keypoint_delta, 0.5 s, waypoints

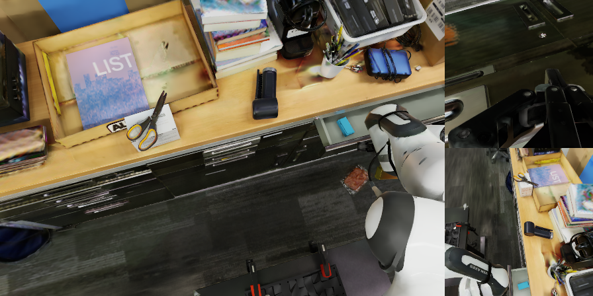R 460 1099 341, -23 94 23, -97 -22 -6, 0. Camera 1340, 0 95 30, 100 0 0

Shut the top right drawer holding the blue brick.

R500524575453475538448461539
